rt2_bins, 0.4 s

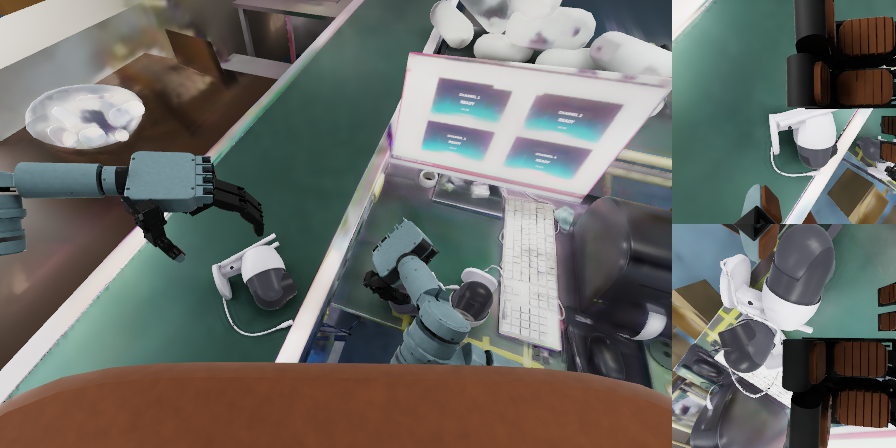R 398 -147 116, -27 -62 -73, -96 16 21, 117, tips -79 -51 121, -112 -183 109, -87 -195 105, -14 -81 61, 5 -91 52. L 379 234 291, -18 15 -97, 60 -77 -23, 119, tips -78 57 118, -107 190 104, -82 202 100, -12 82 61, 8 91 52. Base. Camera 62 3 735, 62 2 -79, 1 -100 -1

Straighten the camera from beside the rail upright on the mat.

0 130 125 127 127 127 128 47 128 128 128 128 128 128 128 128 128 128 128 128 128 128 128 129 128 128 128 127 128 49 128 128 128 128 128 128 128 128 128 128 128 128 128 128 128 128 128 128
